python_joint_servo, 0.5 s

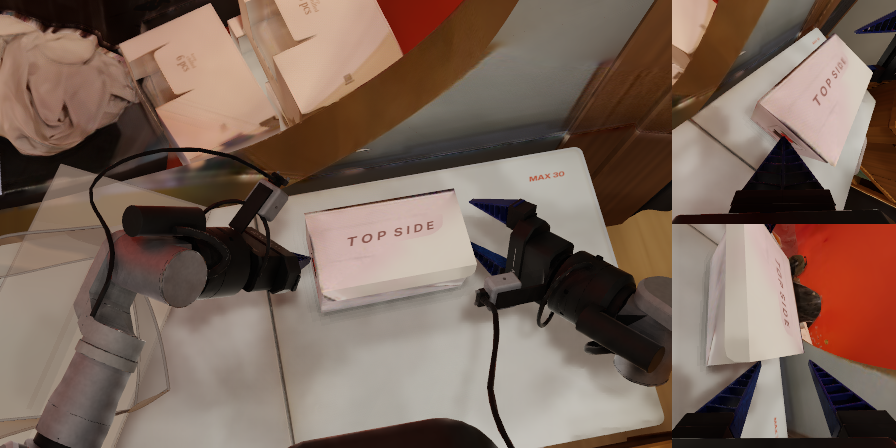R joints -10 -67 39 -96 6 -11 -95, 426 -253 132, 68 58 -45, 61 -10 79, 70. L joints -39 24 -26 -79 64 67 104, 426 -12 111, 16 -66 -73, -69 -60 39, 0. Camera 130 -2 1168, 31 -6 -95, -18 -98 0
right.servo_j([-0.168, -1.174, 0.673, -1.670, 0.103, -0.198, -1.663])
right.gripper.move(0.070)
left.servo_j([-0.689, 0.413, -0.454, -1.386, 1.112, 1.165, 1.813])
left.gripper.move(0.000)

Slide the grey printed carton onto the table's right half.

right.servo_j([-0.245, -1.250, 0.741, -1.484, 0.141, -0.501, -1.642])
left.servo_j([-0.543, 0.383, -0.525, -1.640, 0.978, 1.138, 1.644])
